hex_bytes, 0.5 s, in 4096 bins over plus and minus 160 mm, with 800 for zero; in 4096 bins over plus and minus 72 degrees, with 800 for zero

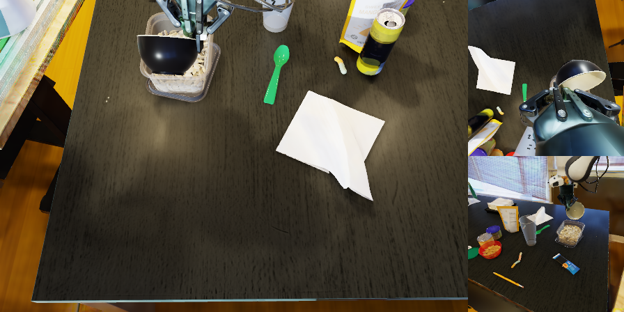R -68 530 491, -4 97 -23, -96 2 28, 7. Camera 696, 0 89 45, 100 0 0

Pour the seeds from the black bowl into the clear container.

7FF8007FC7FD7F9802FFF
